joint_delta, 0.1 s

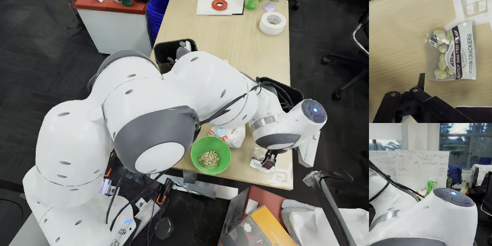R joints -24 33 -22 -111 18 139 -146, 438 -439 76, -1 0 -100, -100 3 1, 89. Camera 74 -262 885, 40 19 -90, 41 -91 -1

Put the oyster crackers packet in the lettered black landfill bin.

R496510503509503504498499
